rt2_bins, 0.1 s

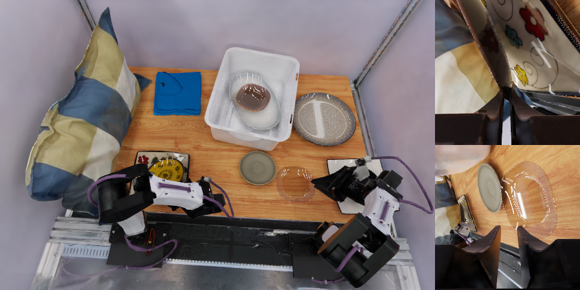R 192 -297 101, 63 53 -56, -24 -55 -80, 25. L 143 238 68, 57 55 -61, -60 -23 -77, 4. Camera -142 33 959, 47 2 -88, 6 -100 1

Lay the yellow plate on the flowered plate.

0 122 121 122 127 128 122 180 128 128 123 126 128 128 255
